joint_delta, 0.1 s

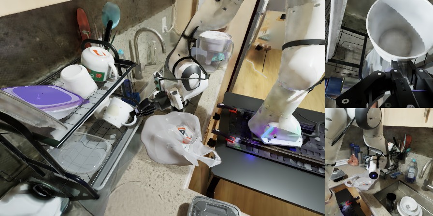R joints -26 24 36 -140 142 128 67, 566 229 309, 72 65 -24, 9 -43 -90, 17. Camera 291 636 797, 25 -68 -69, -94 -34 0

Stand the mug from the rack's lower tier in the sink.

R470347541395501490589483
